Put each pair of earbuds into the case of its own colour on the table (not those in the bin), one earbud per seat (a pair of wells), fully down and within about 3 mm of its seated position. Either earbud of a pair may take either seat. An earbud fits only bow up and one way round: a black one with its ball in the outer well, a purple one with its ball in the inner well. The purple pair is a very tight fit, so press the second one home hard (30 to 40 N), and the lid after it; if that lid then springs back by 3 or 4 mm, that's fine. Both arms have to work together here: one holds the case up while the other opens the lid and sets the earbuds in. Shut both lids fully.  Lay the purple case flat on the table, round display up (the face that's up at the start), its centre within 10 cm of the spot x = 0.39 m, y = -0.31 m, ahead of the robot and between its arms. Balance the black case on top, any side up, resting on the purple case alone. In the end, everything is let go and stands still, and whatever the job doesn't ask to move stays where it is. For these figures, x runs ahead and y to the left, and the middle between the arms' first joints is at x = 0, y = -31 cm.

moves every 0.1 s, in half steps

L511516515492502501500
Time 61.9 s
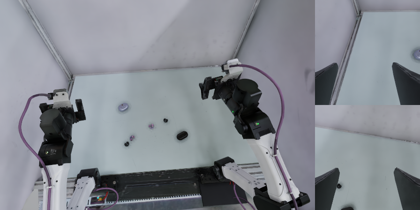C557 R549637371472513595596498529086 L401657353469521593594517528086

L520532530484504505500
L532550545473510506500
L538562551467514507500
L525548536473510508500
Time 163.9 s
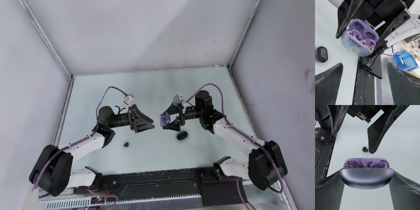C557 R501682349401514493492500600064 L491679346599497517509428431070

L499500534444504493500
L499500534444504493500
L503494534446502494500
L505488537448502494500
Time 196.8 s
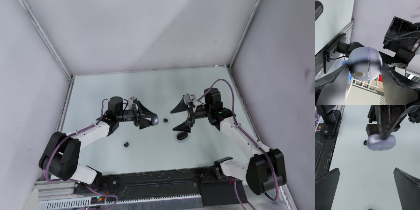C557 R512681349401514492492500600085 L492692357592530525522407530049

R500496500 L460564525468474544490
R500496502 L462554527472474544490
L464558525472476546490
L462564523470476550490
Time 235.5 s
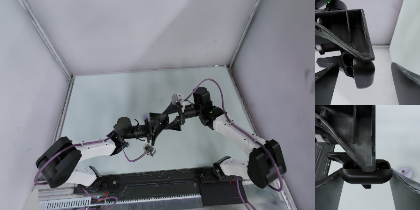C557 R501681348402518489489500599068 L506682348599501510499600498082

L500496496
hold
hold
hold
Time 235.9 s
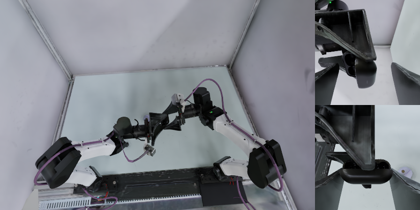C557 R501681348402518489489500599068 L506682348599500510500600498082

hold
hold
hold
hold
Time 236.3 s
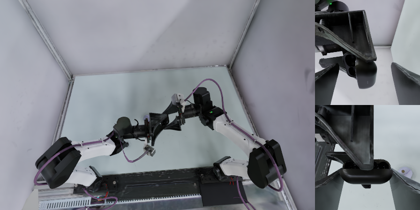C557 R501681348402518489489500599068 L506682348600500509500600499082

L479504492498504502500
L455506486496506502500
L437532483485506509500
L431566482472504520500
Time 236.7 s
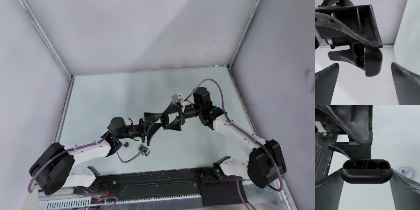C557 R501681348402518489489500599068 L500680347600499509501600500082

L455574484470504522500
L459588487460500527500
L455596486453496530500
R516502521498508500490 L463586491460494525500
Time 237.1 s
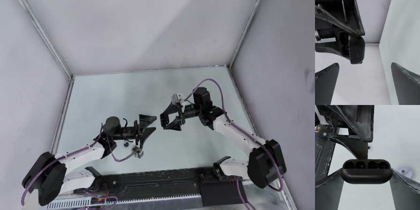C557 R501681348402518489489500599068 L493686346599509509493599488082

R532502545498518500490 L475570492470496520500
R543502558500524500490 L465566483466494523500
R544502556500524500490 L445564480460488529500
R527500532500514500490 L423538482463480531500
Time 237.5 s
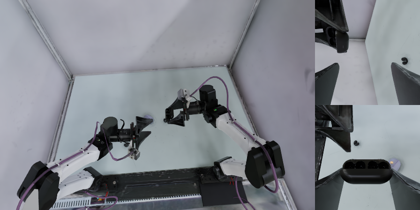C557 R508681357402518501501501600068 L487690344598518512485596476082

R513500515500506500490 L417518487469476532500
R502500504 L422522498471472538467
R500502500 L426538502471470542467
L432564500466470547477
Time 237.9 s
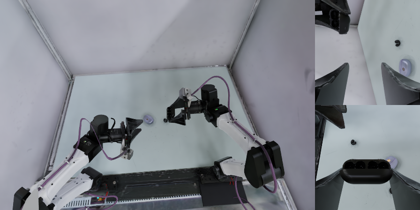C557 R508682358402518503503501600068 L477686344593530522478592469050

L432574498466470549500
L436572499468472552500
L438566499472472552500
L440564499472474552500
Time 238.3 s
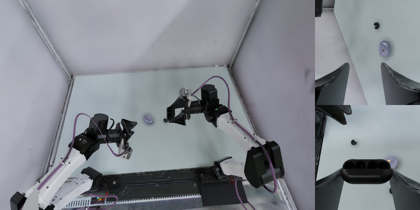C557 R508682358402518502503501600068 L469691344581550529465583456050

L444568497472474552500
L448568496472476552500
L450568494472478554500
L450564496474478554500
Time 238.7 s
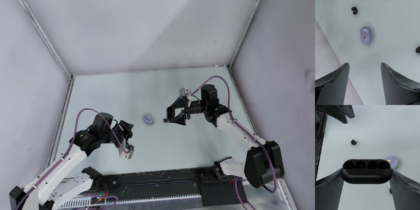C557 R508682358402518502502501600068 L463698344566569530452569445050

L450560496474476552500
L450560496476476552500
L452558494478476552500
L454558494478478552500
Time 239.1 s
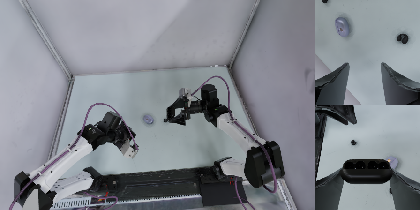C557 R508682358402518502502501600068 L459705343546585527443551436050

L456560496480480555500
L460560497480480553500
L464560497482482553500
L468564493482484551500
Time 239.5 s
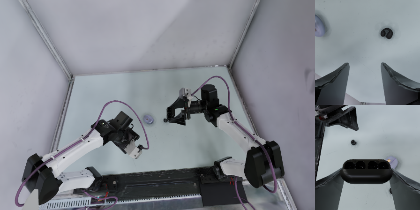C557 R508682358402518502502501600068 L456714343523595521437531429050

L471568492482486551500
L473570490482488547500
L475564490482490543500
L477554490487492537500
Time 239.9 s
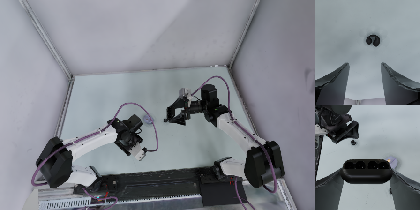C557 R508682358402518502502501600068 L454724342504599512435512425050

L482536495492492527500
L484530495494494522500
L486526497497494518500
L486526497497496516500
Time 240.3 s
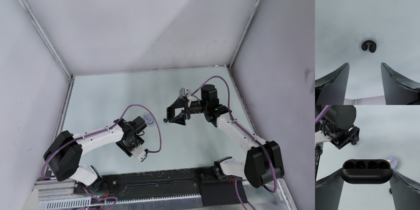C557 R508682358402518502502501600068 L454728342496599510435505424050

L486526495497496514500
L485526493497496514500
L483530491495498516500
L479532486493498517500
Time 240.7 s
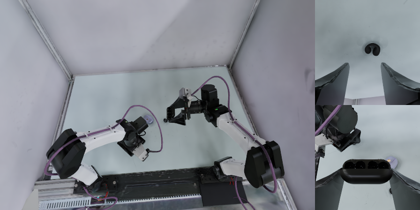C557 R508682358402518502502501600068 L455730343496599511435506424050

L477530484493498517500
L477524484493498515500
L475518484495498514500
L475518482493498513500
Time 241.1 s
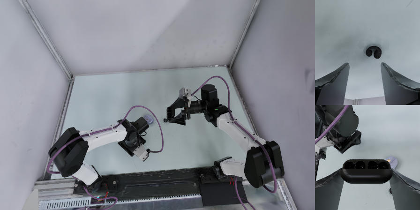C557 R508682358402518502502501600068 L455731344495599511435505424050

L473518482493498515500
L475518482493498515500
L477516482493498513500
L481510486495498510500
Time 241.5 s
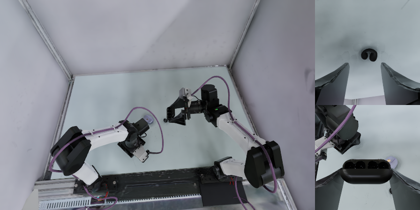C557 R508682358402518502502501600068 L453733342491599509436501423050

L487502491496498506500
L492500495
L496498498
hold
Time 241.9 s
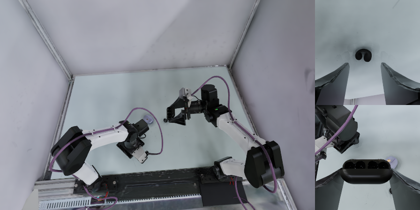C557 R508682358402518502502501600068 L452734341489599508436499423050

hold
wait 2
L506508500502508498500
L508514501502516500500
L508518501502518500500
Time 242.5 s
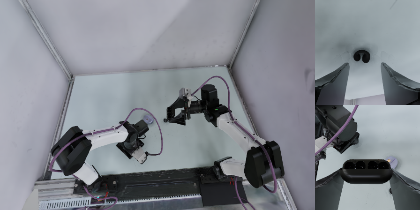C557 R508682358402518502502501600068 L452734341488599507435498424050

L510520503502518498500
L512522505502514498500
L510520505502510498500
L510520505502508498500
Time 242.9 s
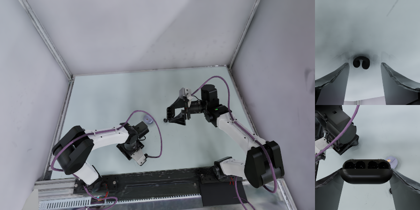C557 R508682358402518502502501600068 L452737340488599507432497427050

L510518505502508496500
L510514505502506496500
L510510505502506498500
L510506505502506498500
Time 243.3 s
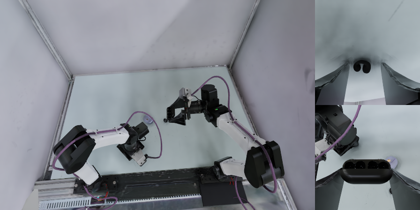C557 R508682358402518502502501600068 L452738341488599508432497427050

L508504505502506498500
L508502505502506498500
L508502505502506498500
L506502502
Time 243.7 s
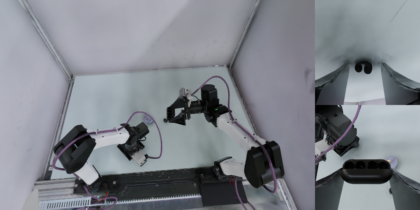C557 R508682358402518502502501600068 L452739341489599508431498428050

L504502502
hold
hold
hold
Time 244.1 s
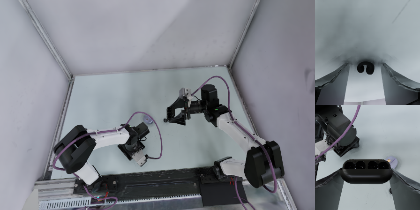C557 R508682358402518502502501600068 L453739341489599509429499429050

hold
L498502498500498500494
L498500498500498500494
L498500498500498500488
L496500496498498500488
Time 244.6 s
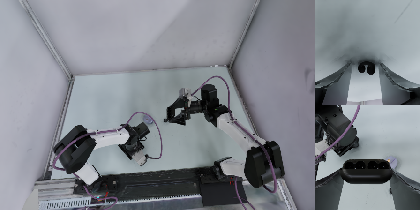C557 R508682358402518502502501600068 L453739342490599510429500429039

L496500496498498500488
L498500496498500500488
L498500496498500500488
L498500496498500500488
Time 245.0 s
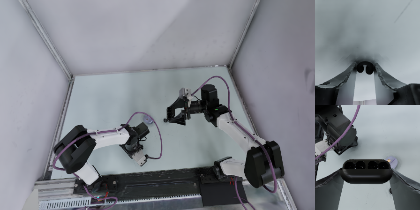C557 R508682358402518502502501600068 L453739342489599510429500429026

L498500496498500500488
L498500496498500500494
L498500496498500500494
L498500496498500500494
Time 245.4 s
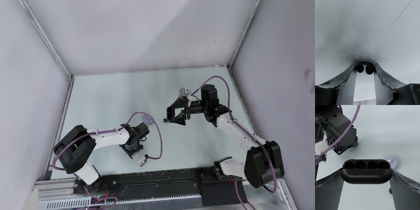C557 R508682358402518502502501600068 L453739342489599510429499429026

L498500496498500500504
L498500496
L498500496
L498500496
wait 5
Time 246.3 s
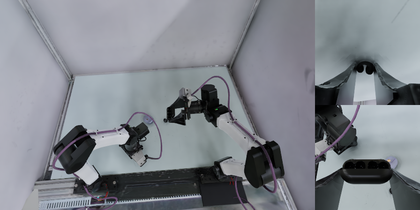C557 R508682358402518502502501600068 L453739341489599509429499429026

hold
R482500476500490500490 L502486500502500496500
R462500453500480500490 L502474500504498494500
R456500446500478500490 L502470502506498495500
R458500446500478500490 L511456515516490481500
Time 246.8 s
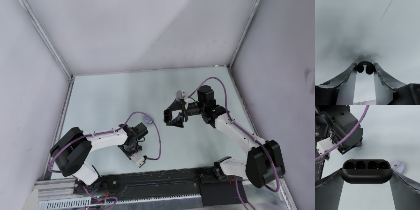C557 R504682353402518495495501600068 L452737339490599508429499429026

R471500460500484500490 L514450521522482472500
R482498474500490500490 L518446524525474462500
R487498483500494500490 L520446528528470456500
R493498489 L523452532526466454500
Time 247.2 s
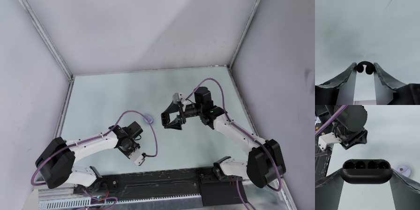C557 R502682350402518491491501600068 L452730339504599515437514423026

R493498491 L527452534526466452500
R493498491 L531450537526466448500
R493498491 L535446541528468446500
R495500492 L535442543529468444500
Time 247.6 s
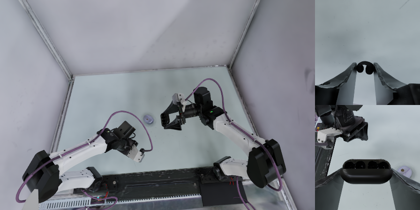C557 R502682349402518490490501599068 L452725339521595524454531417026

R496498496 L538438545529470444500
L538434545527470442500
L538430545527470442500
L536426545525472440500
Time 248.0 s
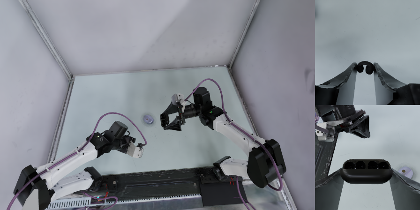C557 R501682348402518489489501599068 L454720340537586535474546415026

L536424545525472438500
L534420545525474436500
L535416543523476436500
L535410543523478436500
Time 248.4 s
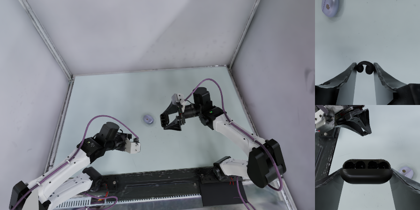C557 R501682348402518489489501599068 L456714342552573545497554416026

L535406543523480434500
L535402541523482434500
L533398541522484432500
L533388541522486432500
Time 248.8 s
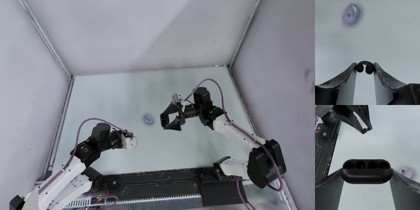C557 R501681348402518489489501599068 L458707344564556553519555419026

L531382541522488430500
L531374539524492430500
L531368537526496430500
L529362532526500430500
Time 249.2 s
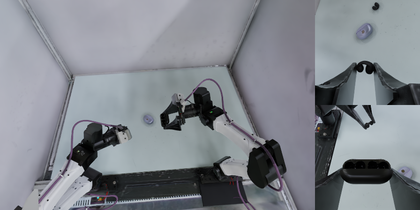C557 R501681349402518490490501599068 L460697346573535558539549422026

L528358528526504432500
L526360520523506434500
L525364514519510435500
L523372508517514439500
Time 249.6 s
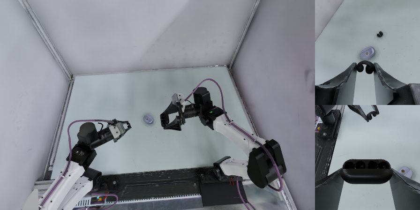C557 R501681349402518490490501599068 L463686348581513557550537421026

L520378506515514441500
L520384504514516447500
L520394502512518453500
L518398503510518457500
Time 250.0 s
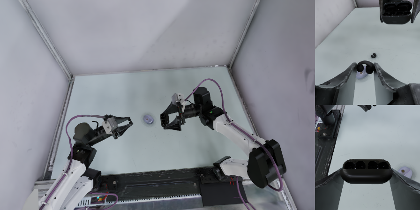C557 R501681349402518490490501599068 L466677348586496551550523417026

L516402501511516459500
L514404499511516463500
L514406497513516465500
L514406499513516465500
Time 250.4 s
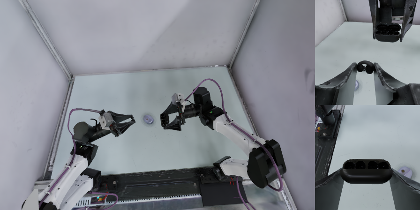C557 R501681349402518490490501599068 L470671347589486542544512411026

L514406501513516467500
L516414503509516469500
L516420503504516472500
L517438509494514477500
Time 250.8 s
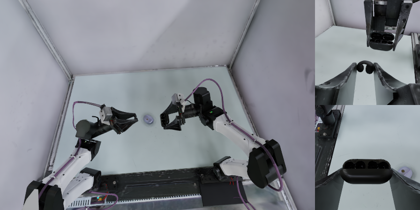C557 R501681349402518490490501599068 L473670348591481536537498407026

L519448514488514481500
L524458520479514484500
L532468523473514486500
L549444518489514485500
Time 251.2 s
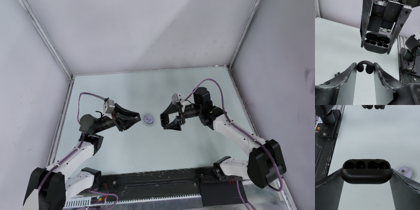C557 R501681349402518490490501599068 L476672350594484532528479406026

L563420515507512485500
L555414515519506486500
L555420520521500484500
L556434529521496486500
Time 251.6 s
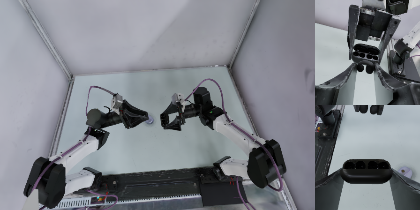C557 R501681349402518490490501599068 L486668349596483522518476404026

L562448531519496486500
L562454531519496486500
L550460532521492486500
L542462531521490486500
